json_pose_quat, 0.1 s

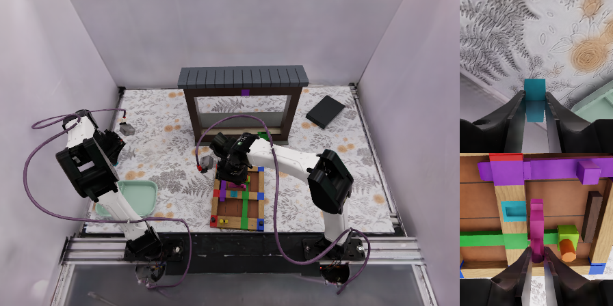R 221 18 84, 3 24 -97, 100 -9 1, 12. L 329 496 64, 17 -19 -97, -70 -72 1, 20. Camera -179 23 949, 51 2 -86, 0 -100 -2
{"right": {"position": [0.221, 0.018, 0.084], "rotation": [0.080, -0.733, -0.669, -0.094], "gripper": 0.012}, "left": {"position": [0.329, 0.496, 0.064], "rotation": [0.054, 0.919, -0.372, 0.117], "gripper": 0.020}}

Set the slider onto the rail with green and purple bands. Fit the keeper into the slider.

{"right": {"position": [0.219, 0.021, 0.084], "rotation": [0.085, -0.729, -0.673, -0.094], "gripper": 0.000}, "left": {"position": [0.329, 0.496, 0.065], "gripper": 0.000}}
